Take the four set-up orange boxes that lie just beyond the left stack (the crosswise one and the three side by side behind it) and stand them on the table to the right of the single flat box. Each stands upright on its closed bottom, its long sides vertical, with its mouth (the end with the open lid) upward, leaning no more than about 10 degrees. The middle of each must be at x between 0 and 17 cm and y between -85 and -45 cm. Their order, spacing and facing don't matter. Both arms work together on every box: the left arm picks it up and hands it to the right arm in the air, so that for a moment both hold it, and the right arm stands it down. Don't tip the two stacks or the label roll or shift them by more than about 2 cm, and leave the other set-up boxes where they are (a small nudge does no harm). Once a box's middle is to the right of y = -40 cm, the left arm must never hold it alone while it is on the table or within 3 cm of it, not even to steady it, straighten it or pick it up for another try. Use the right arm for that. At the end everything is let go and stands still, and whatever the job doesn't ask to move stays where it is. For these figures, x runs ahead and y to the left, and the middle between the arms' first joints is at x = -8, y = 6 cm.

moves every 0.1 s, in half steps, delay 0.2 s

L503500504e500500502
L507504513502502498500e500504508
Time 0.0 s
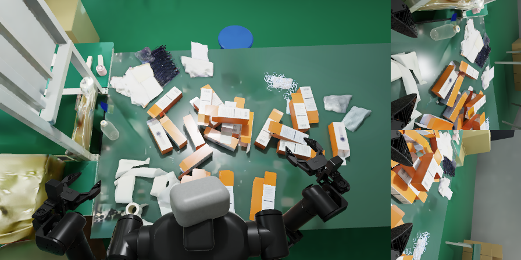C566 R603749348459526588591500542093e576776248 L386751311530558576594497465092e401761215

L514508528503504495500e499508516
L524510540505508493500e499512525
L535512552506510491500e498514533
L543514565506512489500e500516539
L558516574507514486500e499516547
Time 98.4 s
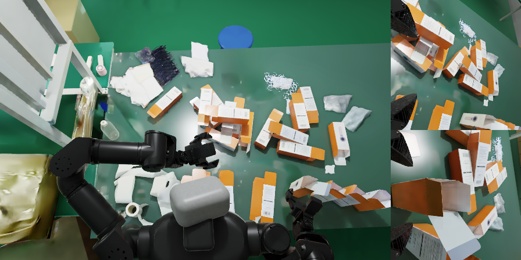C566 R627805299537562569589499454092e593713183 L520747338565565539527528408092e399680302

R491480477
R492482479
R496490489
R499496496
hold
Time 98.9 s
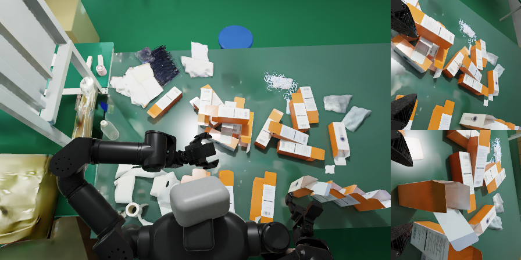C566 R625801294537562569589499454092e590708181 L520747338565565539527528408092e399680302

hold
hold
hold
hold
hold
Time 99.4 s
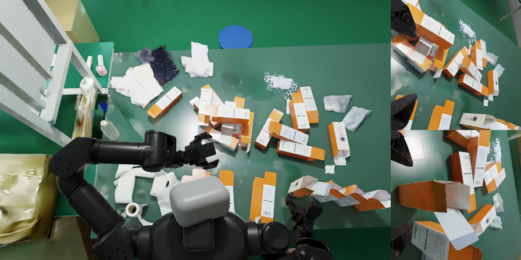C566 R625801294537562569589499454092e589708181 L520747338565565539527528408092e399680302

hold
hold
hold
hold
hold
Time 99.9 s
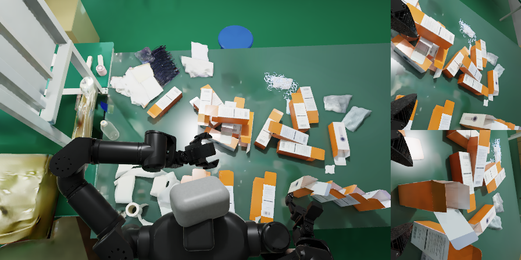C566 R625801294537562569589499454092e589708181 L520747338565565539527528408092e399680302

hold
hold
hold
hold
hold
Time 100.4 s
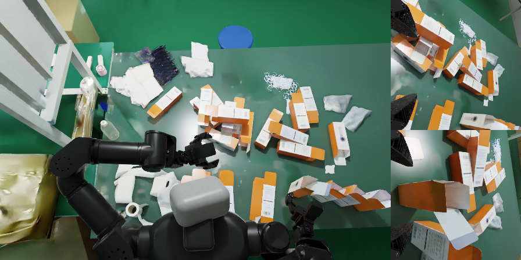C566 R625801294537562569589499454092e589708181 L520747338565565539527528408092e399680302

done
